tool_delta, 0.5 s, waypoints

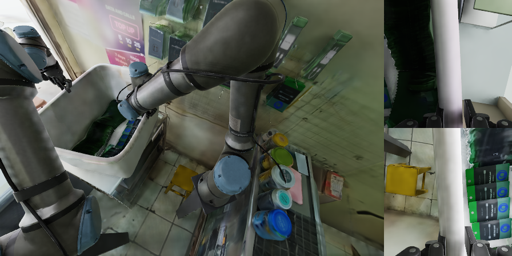R -150 662 534, 0 100 1, -97 0 23, 24. L -633 673 673, 0 100 0, -97 0 22, 25. Camera 663, 15 80 59, 98 -19 0

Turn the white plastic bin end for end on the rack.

R472491502501500501476 L533499493500499500475
